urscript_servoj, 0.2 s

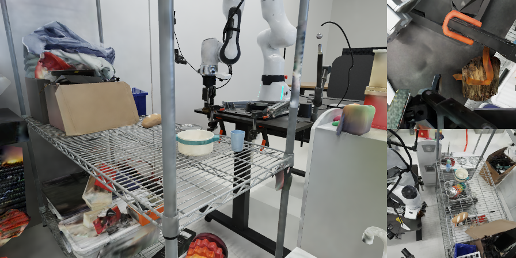R joints -17 15 -6 -159 13 172 25, 333 -162 68, -1 1 -100, 87 49 0, 84. Camera 1252 810 293, -62 -74 -25, -77 64 0
servoj([-0.2911, 0.2584, -0.1128, -2.7669, 0.2337, 3.0095, 0.4343])
rq_move(2)

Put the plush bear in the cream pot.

servoj([-0.3286, 0.3352, -0.0656, -2.7347, 0.2652, 3.0695, 0.4216])
rq_move(0)
